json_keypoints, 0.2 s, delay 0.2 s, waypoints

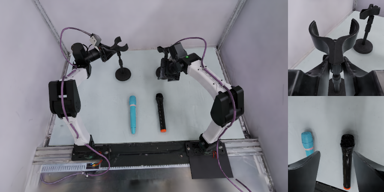R 359 -109 178, 44 31 -84, -1 -93 -36, 57. L 511 169 254, 53 -85 4, -85 -53 0, 19. Camera -181 15 937, 49 -1 -87, -4 -100 -1
{"right": {"points": [305.8, -146.6, 278.9, 359.6, -72.9, 191.8, 358.5, -145.2, 164.3]}, "left": {"points": [447.9, 270.9, 249.2, 494.8, 158.8, 253.7, 528.0, 179.5, 253.7]}}

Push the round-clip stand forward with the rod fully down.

{"right": {"points": [303.2, -144.8, 275.9, 354.3, -69.3, 188.6, 355.7, -142.3, 161.1]}, "left": {"points": [448.0, 270.1, 246.2, 502.9, 163.0, 250.0, 519.9, 173.6, 249.8]}}
